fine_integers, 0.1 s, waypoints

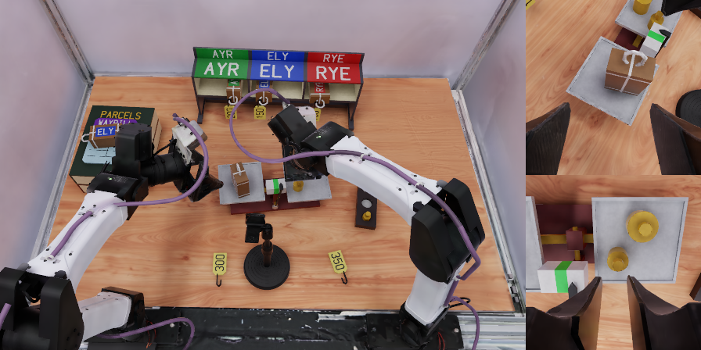R 324 -56 137, 49 5 -87, 12 -99 1, 25. L 300 144 185, 48 -78 -41, -83 -55 8, 74. Camera -164 16 965, 50 1 -86, 2 -100 0
32354,-5601,13727,-30067,-1834,-8015,2537,30041,14420,18491,20071,-10096,12327,7367

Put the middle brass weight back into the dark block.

33207,-5743,10870,-30127,-1980,-7915,2640,30043,14432,18503,20017,-10157,12186,7434
